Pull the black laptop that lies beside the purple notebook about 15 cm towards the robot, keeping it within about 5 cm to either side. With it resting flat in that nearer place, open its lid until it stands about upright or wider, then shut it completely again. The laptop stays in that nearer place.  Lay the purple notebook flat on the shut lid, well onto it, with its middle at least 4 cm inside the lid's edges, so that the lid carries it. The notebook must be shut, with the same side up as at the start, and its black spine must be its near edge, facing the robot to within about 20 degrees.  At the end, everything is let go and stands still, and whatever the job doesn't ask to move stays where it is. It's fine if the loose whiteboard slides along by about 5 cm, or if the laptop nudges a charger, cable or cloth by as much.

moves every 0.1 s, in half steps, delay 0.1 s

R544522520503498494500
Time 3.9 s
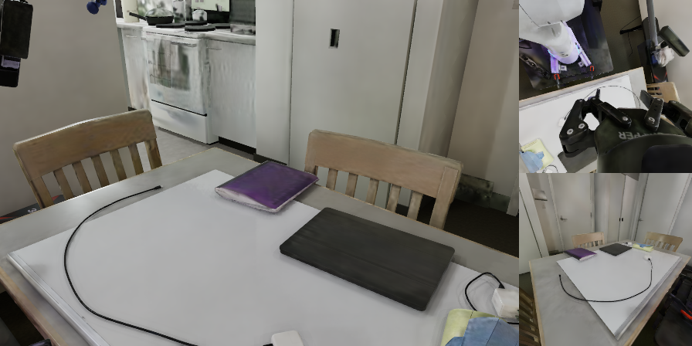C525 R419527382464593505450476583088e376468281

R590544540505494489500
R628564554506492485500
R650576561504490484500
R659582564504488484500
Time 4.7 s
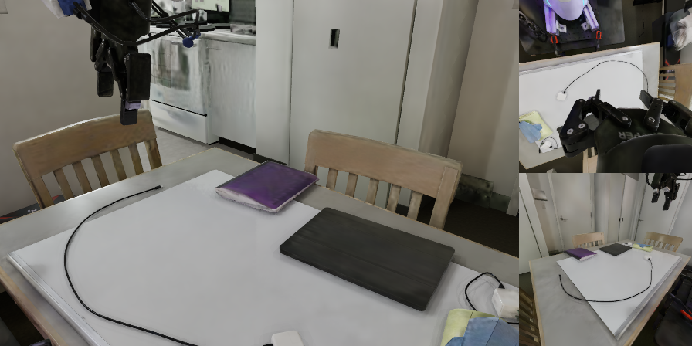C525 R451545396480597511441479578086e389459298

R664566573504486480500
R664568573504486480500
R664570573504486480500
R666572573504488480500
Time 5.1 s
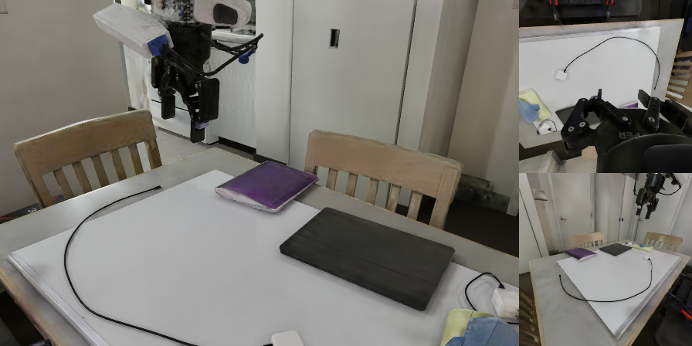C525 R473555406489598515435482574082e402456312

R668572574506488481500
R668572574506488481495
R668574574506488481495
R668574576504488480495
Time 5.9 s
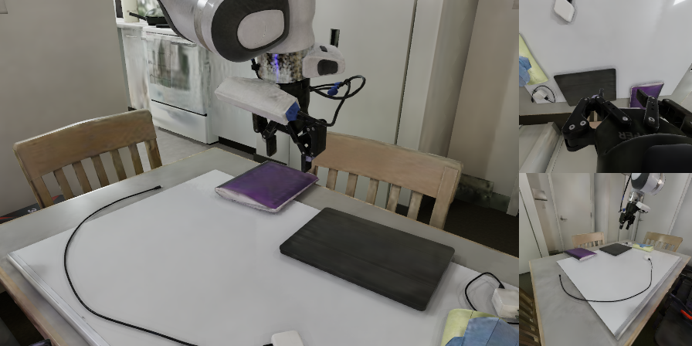C525 R517577424508597522425491566076e430465339

R671576584510488481500
R669574586510490481500
R664574587512490481500
R643562579512490485495
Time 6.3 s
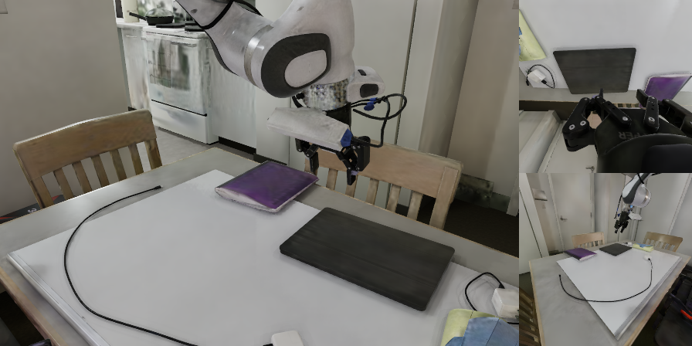C525 R539588433516595525422497562076e444477350

R622552570510492487495
R584530553509494491500
R556512539507496495500
R532498530506496497500
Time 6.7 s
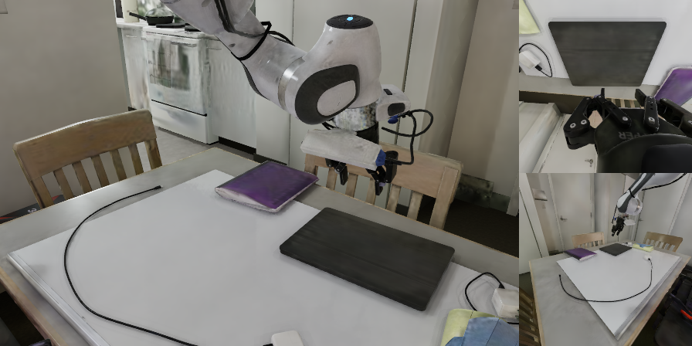C525 R554596439521594528420500560071e453489356

R521492523506496499500
R516492516
R513494512
R511498509
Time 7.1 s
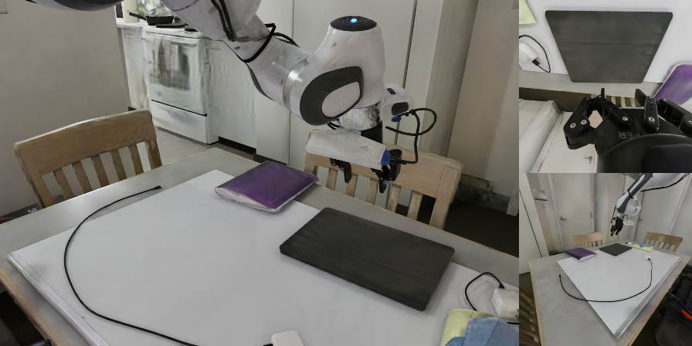C525 R556595442522593530419500559071e455492357

R505502505
R501504504
R498502502
R496500501
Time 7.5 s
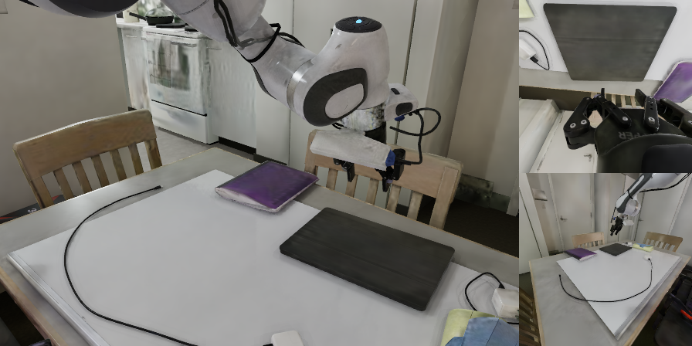C525 R557596443522592531419499558071e456493357

R496498499
R496498498
R496498498
R498498498
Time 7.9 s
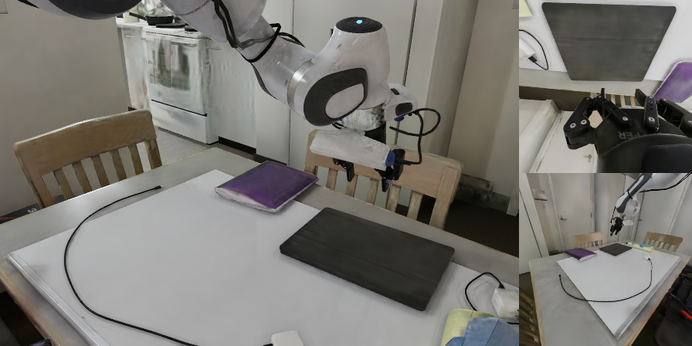C525 R557596443521593531419499558071e456493357

R498498498
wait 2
R523522511502504496492
R549544526505506495492
R574568540509508493485
R592586550511510489492
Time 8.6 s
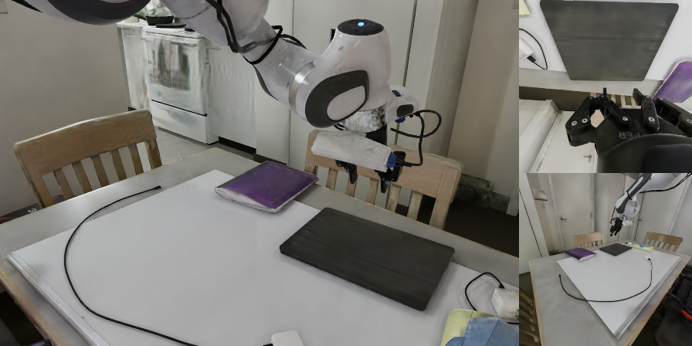C525 R559597444521592532419499558062e457496358

R604594555514510488485
R607594562514510486492
R601592563516510486488
R595590564518510486495
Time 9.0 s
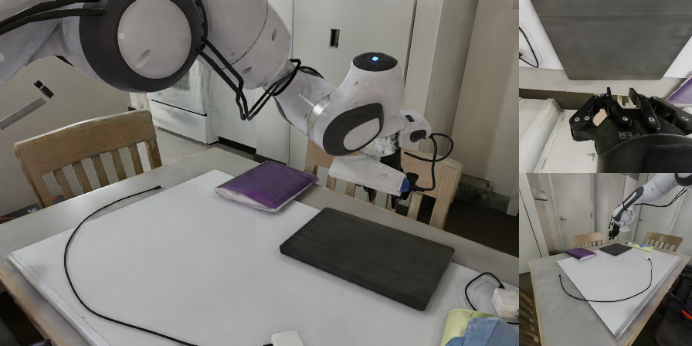C525 R570610449525591534420499560046e463513362

R576586554518510486495
R559582544518508486500
R540568531516506488500
R531552526514506488500
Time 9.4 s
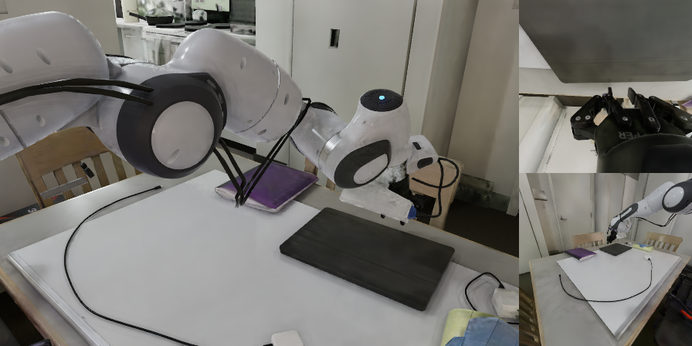C525 R578623454529588538422499562041e467534364

R524528519511506489500
R520510517509504491500
R516500514507504493500
R513496512507504493500
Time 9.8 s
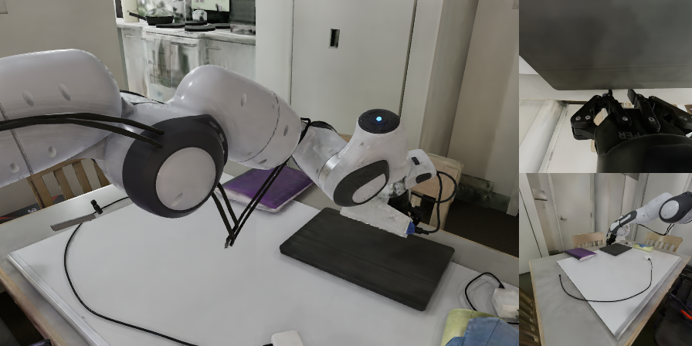C525 R580629456532586540422499563041e467544364

R511498509505504495500
R509500507505504495500
R507502505504504497500
R505504505
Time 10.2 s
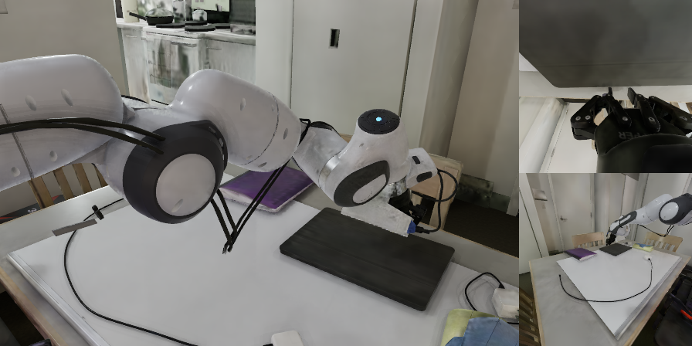C525 R581628457533585542422499563041e467546363

R502502502
hold
hold
hold
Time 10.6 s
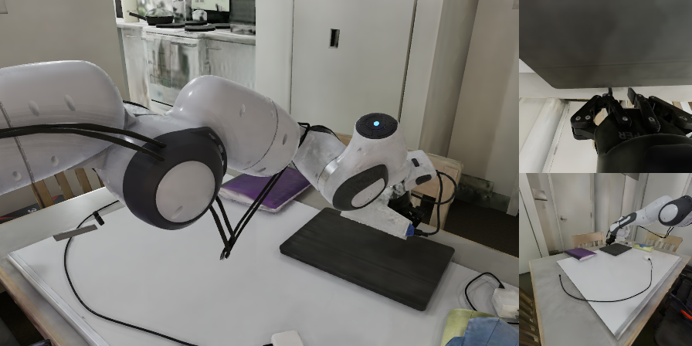C525 R581629457534584543423499564041e467547363

R495512491496500501500
R492526485491500505500
R485532478489500509500
R481532473485498510500
R479528471482498512500
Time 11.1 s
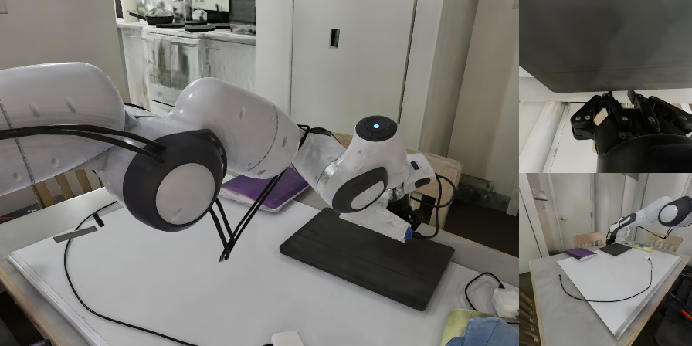C525 R581631456534584542424498564041e467548363

R472532464478498515500
R469534460476500517500
R463534455473500519500
R458532448469500522500
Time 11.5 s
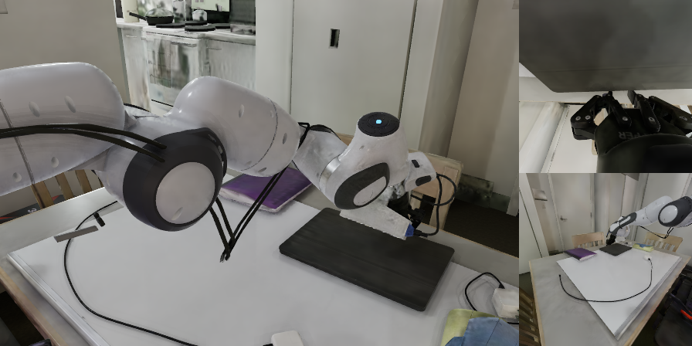C525 R580630456531586540423499564041e467548363

R453530444466500526500
R447526437466502528500
R444524432464502528500
R441520428464502530500
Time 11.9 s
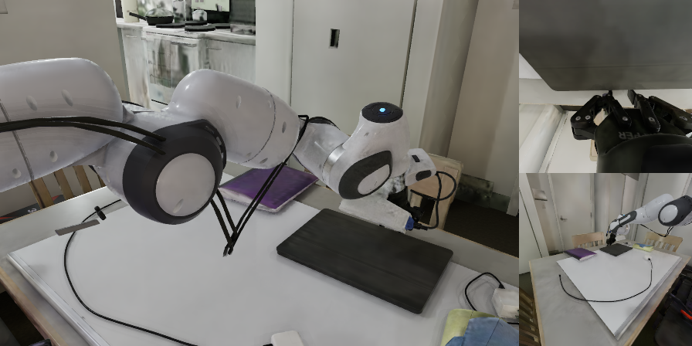C525 R577630454526591533423499563041e467546364

R435518423462502529500
R432516417462502531500
R428514412460502531500
R425514408458504533500
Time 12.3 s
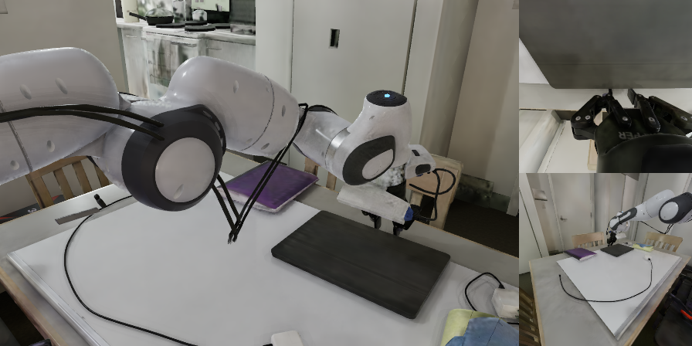C525 R573629450518595525422499563041e467543364

R421514403458504533500
R420512401458504533500
R418510399458502533500
R418508397458502531500
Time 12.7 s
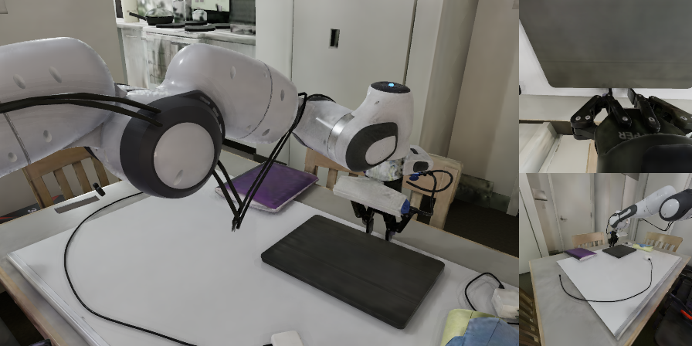C525 R567628445510598515423498563041e467540365

R419506395458502531500
R419506395463502526500
R417504395469502522500
R415502392474502517500
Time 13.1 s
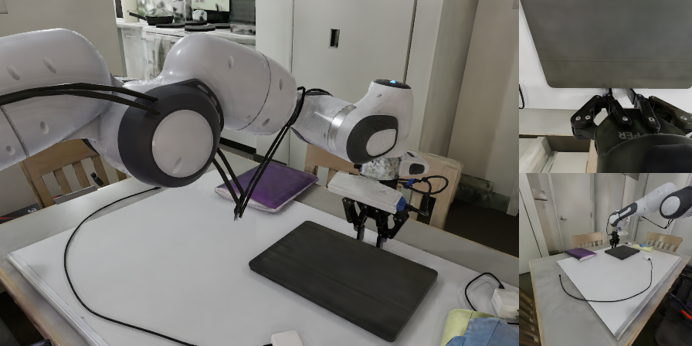C525 R560629438500600503423498563041e466536365

R409498388476502515500
R404496383478502513500
R398496378480500514500
R402496385482500514500
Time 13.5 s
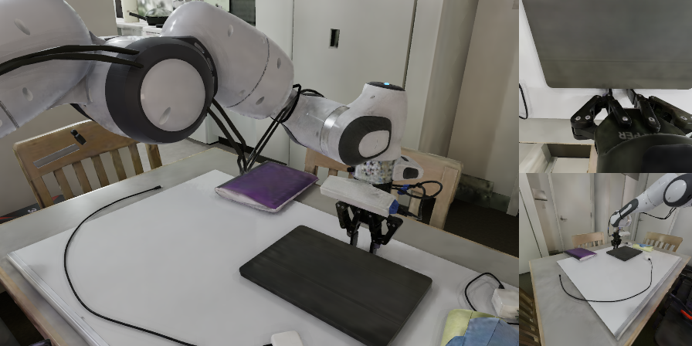C525 R555630433499600500423499564041e464525366

R407496390482500514500
R419494403484498512500
R430496415484498512500
R455488440487498510500
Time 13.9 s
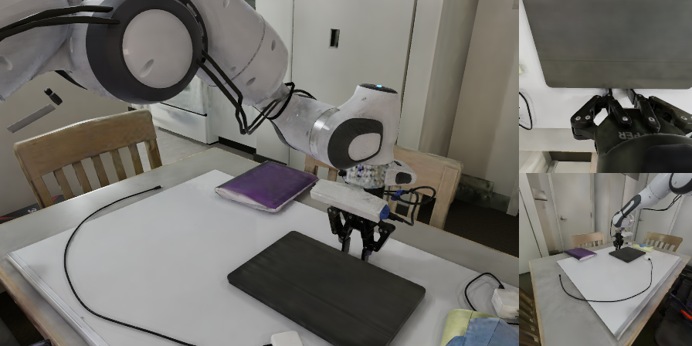C525 R550630427498600499424499565041e462515365

R475480461487498510500
R478444465487498510500
R478406465487498510500
R480412465487498508500
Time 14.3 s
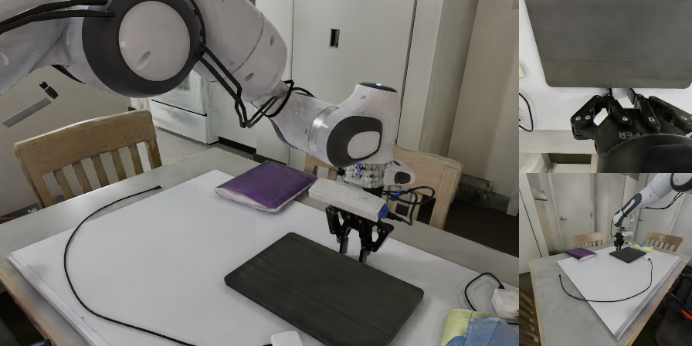C525 R549629426496600498424499565041e462513364

R480430465489498507500
R480458467489498505500
R480482465489498505500
R480492465489498505500
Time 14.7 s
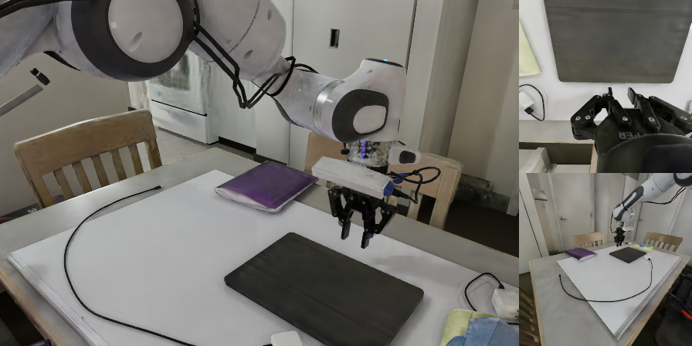C525 R549619426495600497424498565041e461509363

R480494467491498505500
R483492474494498503500
R486490480
R489488489
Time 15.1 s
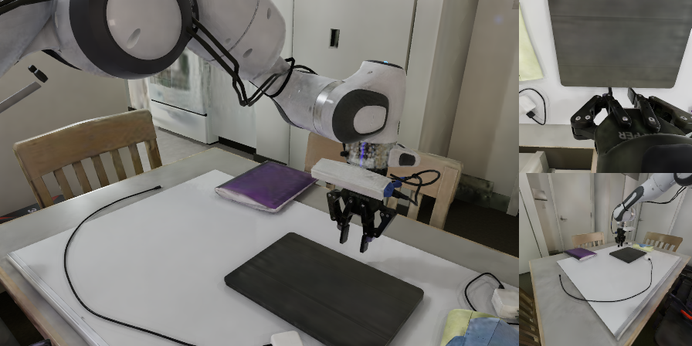C525 R548619423493600493424499565041e461508363

R493490495
R496494498
hold
R502504500
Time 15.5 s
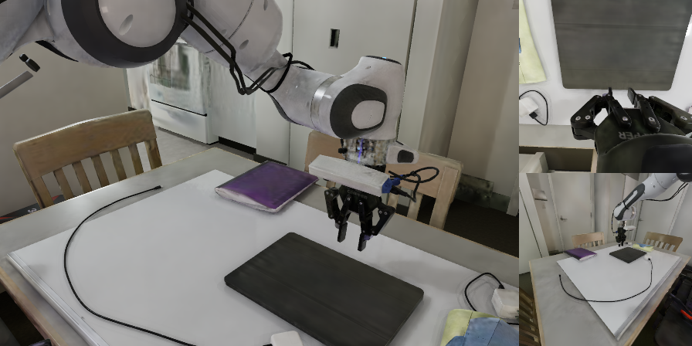C525 R546617422493599492424499564041e460506363

R502506502
R504504502
R503504504
R505502505
R505502505
R505502505
R505502505
R481496488510526497500
R459490471519550496500
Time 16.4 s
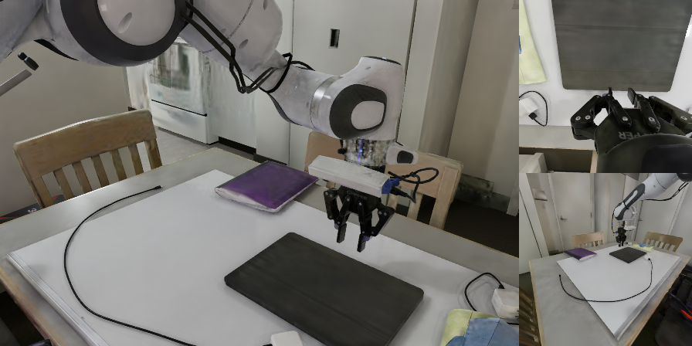C525 R546618421492599492423499564041e460506363

R436482452527572497507
R413470435530582500507
R400460427532586500509
R393458424532588500500
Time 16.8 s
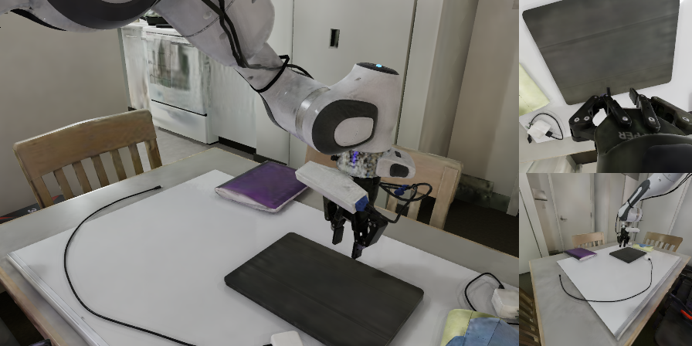C525 R542618417496600506446493584048e456495359

R389464421532588500505
R387470423534588502500
R388484425534588500500
R392492426532588500500
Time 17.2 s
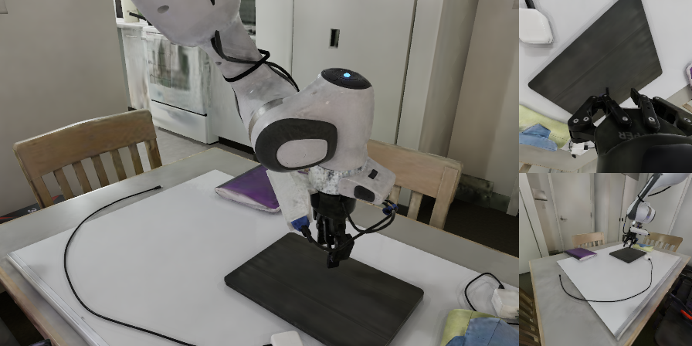C525 R531615409504597524485477596053e448481351

R399500423530588500500
R414500431528578500500
R433498439520558501500
R456494448516544498500
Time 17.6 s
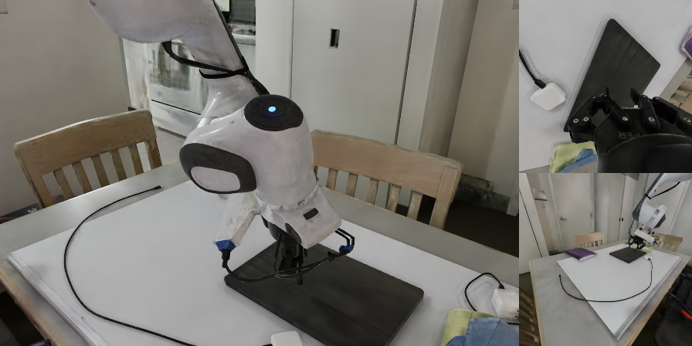C525 R517617400517592535525462589053e444474344

R467494458514538500500
R477492473510528499500
R479496475510530499500
R482496482510532497500
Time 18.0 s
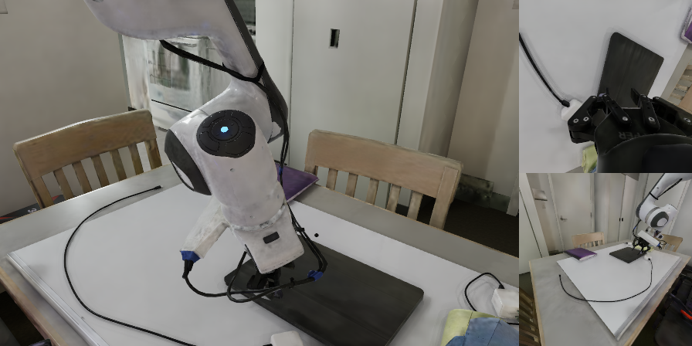C525 R510618394523590537541457580053e445473340

R478498481513536496500e464490530
R478498483515538496500
R485492494511526495500
R490488499508516497500
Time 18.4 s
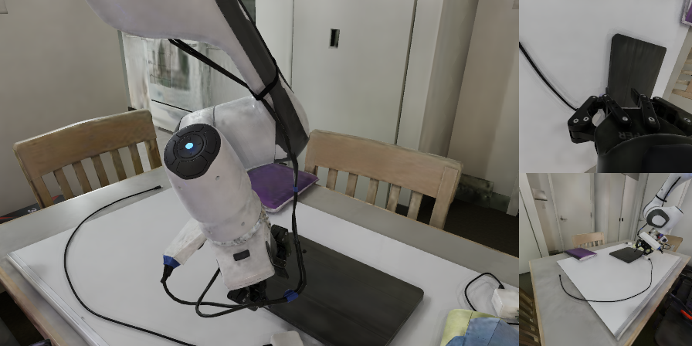C525 R507620390530588537554453570053e442472343

R494486501504508497500
R496488501504504499500
R496488499
R494490499
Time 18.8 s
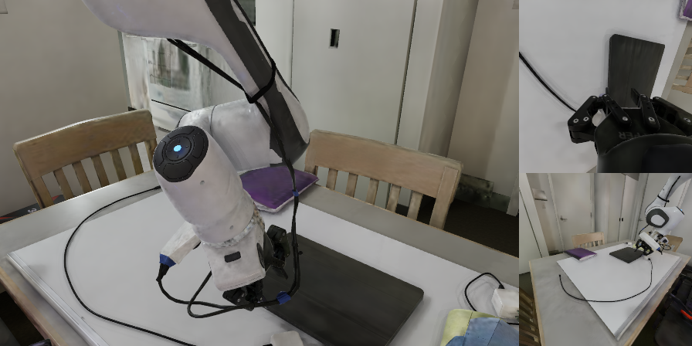C525 R507619390532587537556451567053e440472344

R494490499
R496492499
R496496499
hold
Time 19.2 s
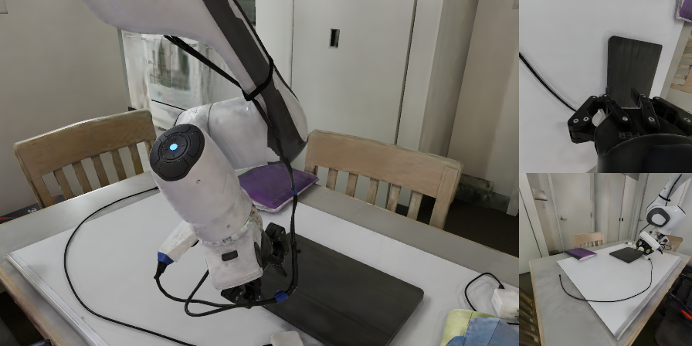C525 R506618390532587538556450566053e440471343

hold
hold
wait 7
R500516498
R497530496498502502500
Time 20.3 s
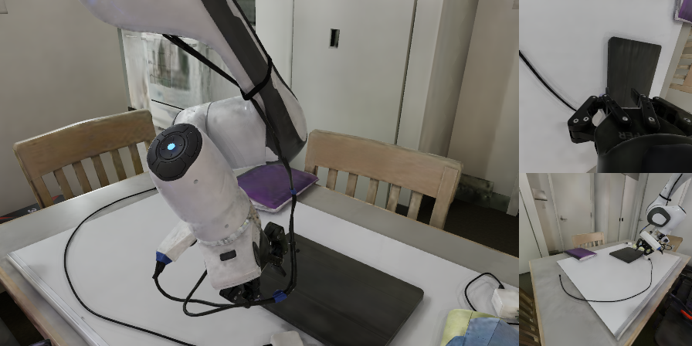C525 R506618390533587538556450566053e439471343

R498542498
R498550500
R503548504
R509542507
